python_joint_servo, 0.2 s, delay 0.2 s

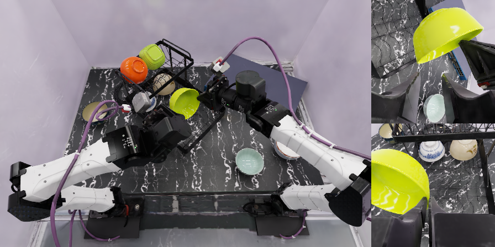R joints 37 75 65 -6 -14 4, 309 -14 297, 60 75 -27, 76 -64 -11, 4. L joints -69 69 75 -52 -54 -88, 215 63 306, 90 -9 -43, 25 -70 67, 30. Camera -126 25 850, 51 2 -86, 0 -100 -2
right.servo_j([0.642, 1.305, 1.129, -0.104, -0.249, 0.066])
right.gripper.move(0.004)
left.servo_j([-1.212, 1.207, 1.308, -0.913, -0.941, -1.537])
left.gripper.move(0.030)

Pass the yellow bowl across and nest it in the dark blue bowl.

right.servo_j([0.701, 1.401, 1.302, -0.398, -0.052, 0.043])
right.gripper.move(0.000)
left.servo_j([-1.256, 1.386, 1.379, -1.148, -1.102, -1.700])
